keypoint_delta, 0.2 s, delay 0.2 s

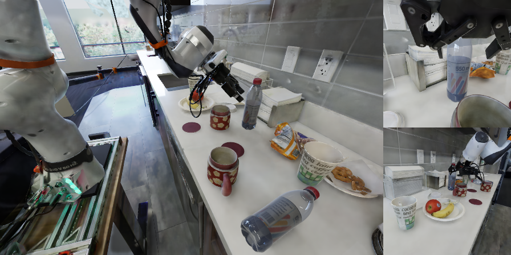R 209 263 616, 70 67 -23, -31 -1 -95, 88. Camera 412, -2 56 83, 100 4 0

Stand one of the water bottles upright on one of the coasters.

R550530487499500503502501502
